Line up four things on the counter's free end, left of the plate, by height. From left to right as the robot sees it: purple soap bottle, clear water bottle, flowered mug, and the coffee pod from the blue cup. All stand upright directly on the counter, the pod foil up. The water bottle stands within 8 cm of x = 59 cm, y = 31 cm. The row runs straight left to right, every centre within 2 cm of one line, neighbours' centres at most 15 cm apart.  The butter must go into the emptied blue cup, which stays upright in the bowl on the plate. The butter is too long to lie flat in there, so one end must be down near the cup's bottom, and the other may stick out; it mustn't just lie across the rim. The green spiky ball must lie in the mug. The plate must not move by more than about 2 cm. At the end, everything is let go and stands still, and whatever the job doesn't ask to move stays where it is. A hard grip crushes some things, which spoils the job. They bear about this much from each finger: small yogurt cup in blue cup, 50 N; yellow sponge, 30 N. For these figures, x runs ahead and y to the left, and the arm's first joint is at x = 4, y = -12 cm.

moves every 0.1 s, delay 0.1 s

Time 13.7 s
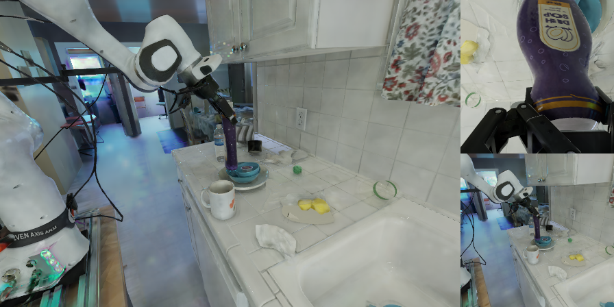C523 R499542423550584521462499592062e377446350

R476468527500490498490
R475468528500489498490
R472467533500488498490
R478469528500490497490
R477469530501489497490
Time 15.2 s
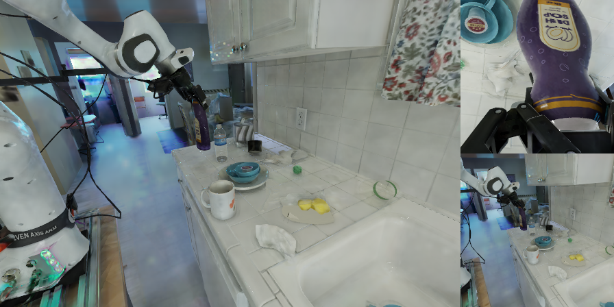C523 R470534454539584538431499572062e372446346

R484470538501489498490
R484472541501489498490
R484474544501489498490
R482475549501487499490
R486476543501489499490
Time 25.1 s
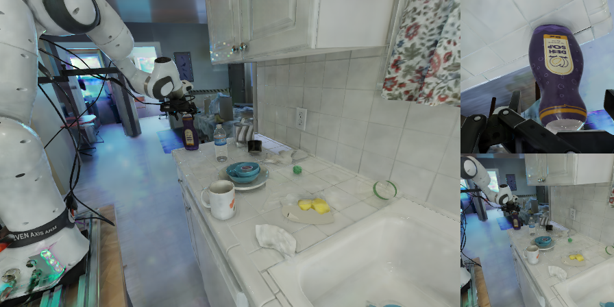C523 R437561520505585552400500510087e398459388

R512493465499509502500
R513493466499510502500
R514493465498511502500
R517493460497512502500
R512494470498509501500
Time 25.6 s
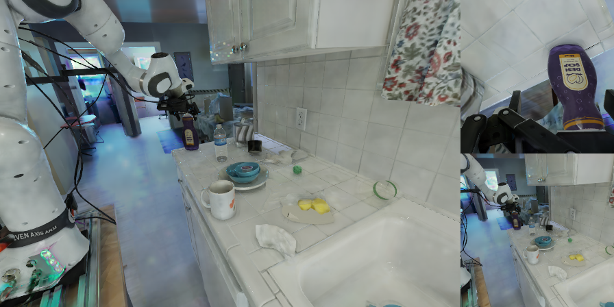C523 R444559505510587548403498524087e394454380

R513494469497510501500
R515494467497511501500
R519495462496512501500
R515495471497509500500
R517496471497509500500
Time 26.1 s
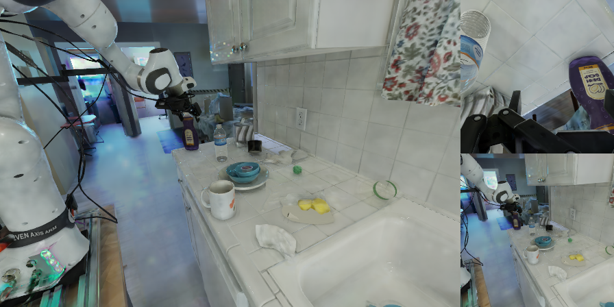C523 R450558492515589543407497538087e391451374

R519496469497510500500
R524497465496511500500
R519497474497508499500
R523500476497508499500
R526504478497508500500
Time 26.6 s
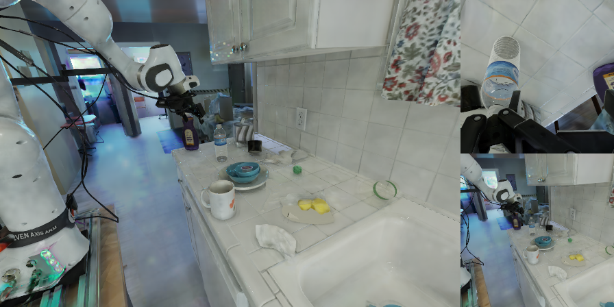C523 R457558481519591537413498549087e389449369

R530506478496509500500
R527506483497507500500
R525508493498505499500
R521510503498504499500
R519512509498503499500
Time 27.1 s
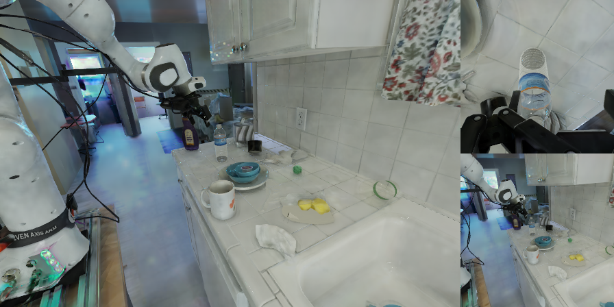C523 R466560472521592532418498558087e391449368

R519513513
R520511516
R520509516500501499500
R520508516
R519508516500501498500
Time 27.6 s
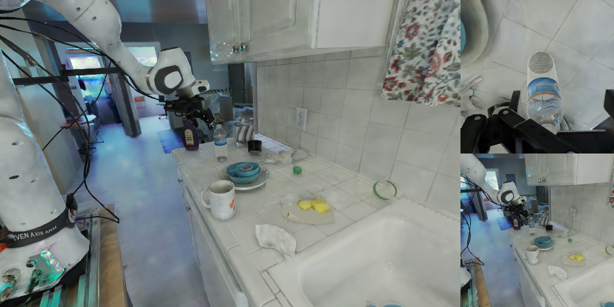C523 R469563472521593530420499560087e393450370

R519507516
R518507517
R515505516
R513504516
R512502515
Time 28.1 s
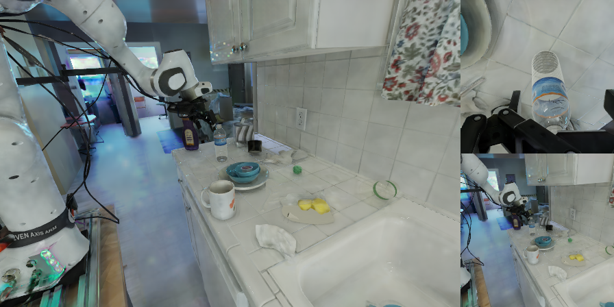C523 R471565473521593529421499561087e395451372

R511501514
R511501514
R511501514
R509502513
R506503510
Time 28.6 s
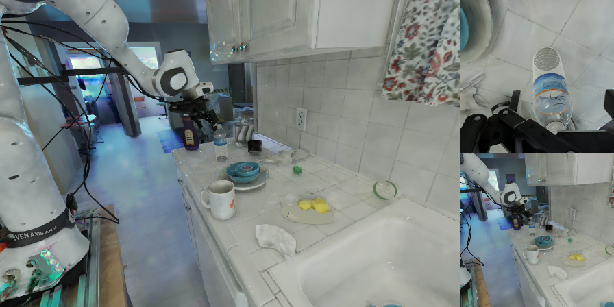C523 R473565475523593529421500561087e396452373

R503502506
R500501503
hold
R498498499
R498498498
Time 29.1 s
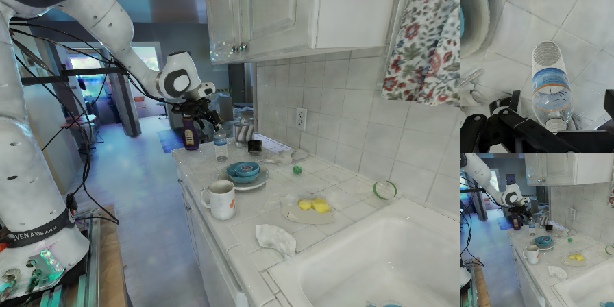C523 R474566477523593530420500560087e398453375

R499498497
R499498497
R499498497
R498498498
R498498498
R498499498
R498499498
R498500497
R498501497
